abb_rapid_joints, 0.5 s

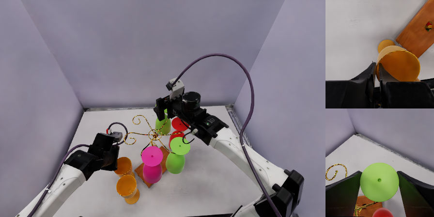R joints 34 91 91 -11 0 2, 412 -16 371, 80 57 -18, 57 -82 -3, 74. L joints -22 67 57 -49 -6 -11, 250 213 157, 50 -9 -86, -17 -99 1, 5. Camera -51 6 831, 69 -3 -72, -5 -100 0
T_ROB_R: MoveAbsJ [33.8,91.2,91.5,-10.7,-0.4,2.0], vmax, fine, tool0;
T_ROB_R: g_MoveTo 74.0;
T_ROB_L: MoveAbsJ [-22.1,67.2,56.8,-49.1,-5.6,-10.9], vmax, fine, tool0;
T_ROB_L: g_MoveTo 5.3;

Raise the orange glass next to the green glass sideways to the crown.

T_ROB_R: MoveAbsJ [34.7,93.4,92.5,-13.4,-0.9,2.5], vmax, fine, tool0;
T_ROB_R: g_MoveTo 62.1;
T_ROB_L: MoveAbsJ [-22.1,68.9,67.2,-59.1,-5.7,-10.8], vmax, fine, tool0;
T_ROB_L: g_MoveTo 0.0;
